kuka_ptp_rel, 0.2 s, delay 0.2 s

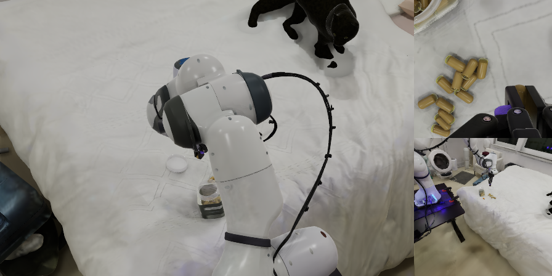R joints 3 42 -15 -101 7 143 43, 655 -135 125, 1 -10 -100, 84 54 -4, 9. Camera -607 420 1454, 67 -31 -68, -42 -91 0

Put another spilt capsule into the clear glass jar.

PTP_REL {A1 1.34, A2 -2.11, A3 -0.70, A4 -4.09, A5 -1.99, A6 2.11, A7 -0.45}
GRIP(0.0)
